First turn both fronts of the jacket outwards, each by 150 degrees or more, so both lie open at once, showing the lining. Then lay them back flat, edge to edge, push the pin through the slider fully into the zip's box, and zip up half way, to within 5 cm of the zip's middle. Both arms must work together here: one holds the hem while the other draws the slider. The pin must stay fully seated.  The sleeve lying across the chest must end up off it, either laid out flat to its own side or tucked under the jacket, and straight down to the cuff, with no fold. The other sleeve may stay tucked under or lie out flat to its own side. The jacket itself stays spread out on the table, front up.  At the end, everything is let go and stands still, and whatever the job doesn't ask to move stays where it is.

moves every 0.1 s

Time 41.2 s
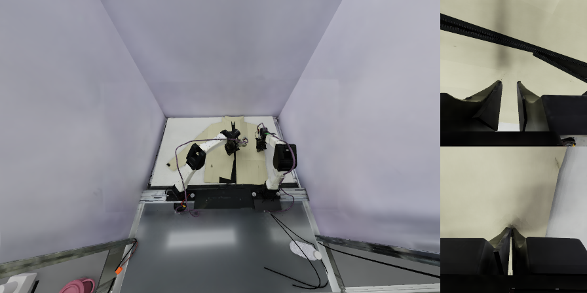C559 R578736377502596529600500491000 L519725368531595503529493404022

R505517496496503498500 L524504511505502502500
R505516494495503499500 L511499508505500502500
R505513494495503499500 L499494504504499502500
R504509495496503499500 L498490506505498501500
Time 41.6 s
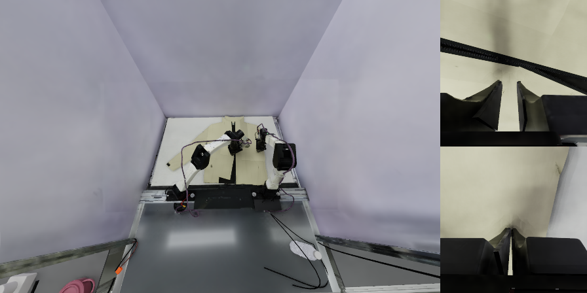C559 R579738377503596528600500491000 L523728369530595502527494404022

R504508495497503499500 L499490506504498501500
R504508495497503499500 L499490506504499501500
R503508495497503499500 L500490505504499501500
R503508495497502499500 L501491505504499500500
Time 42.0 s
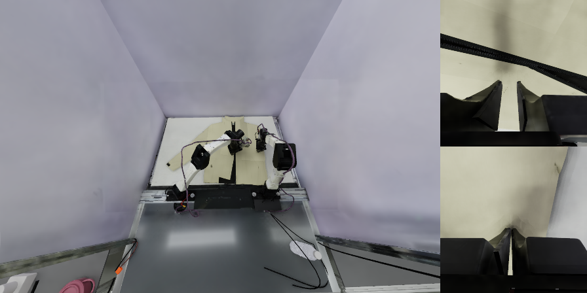C559 R579738377503596528599500489000 L523727370528596505528497404022

R503507495497501498500 L502494503
R503507496497501498500 L502495501
R503507496497501498500 L502495500
R503507496497501498500 L502496500
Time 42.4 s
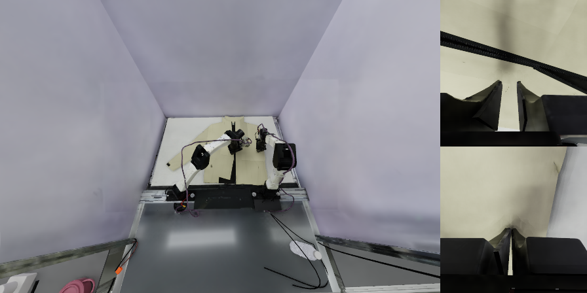C559 R579738377503596528599500489000 L523726370528596507528498404022

R503507495497500498500 L502496499
R503507496497500498500 L501497500
R503507495497500498500 L501497500
R503507496497500498500 L501497500
R503507496497500498500 L501497500
R503507495497500498500 L501497500
R503507496497500498500 L501497500
R503507495497500498500 L501497500
R503507495497500498500 L501497500
R503507496497500498500 L501498500
R503507495497500498500
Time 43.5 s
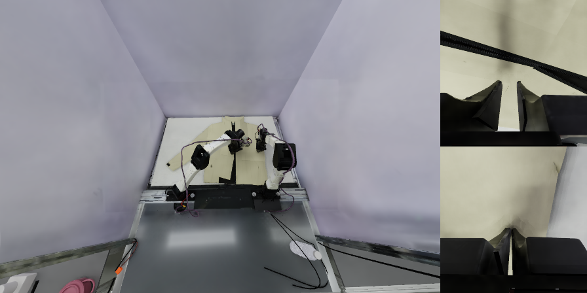C559 R579738377503596528599500488000 L523725370528596507528499404022

R503507496497500498500
R503507496497500498500
R503507495497500498500
R503507495497500498500 L502508503500501498500
R503507496497500498500 L504514507501502496500
